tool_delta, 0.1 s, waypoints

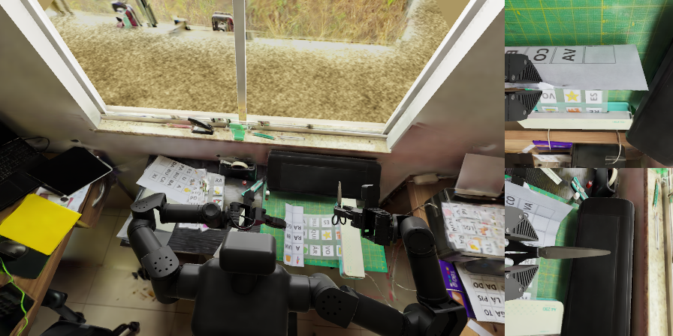R 358 999 389, -22 81 54, 98 18 13, 31. L 145 1163 377, 81 58 -6, 58 -82 -5, 9. Camera 1310, 1 87 50, 100 -1 0

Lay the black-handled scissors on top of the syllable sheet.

R500500500500500500469 L499435485498500499491
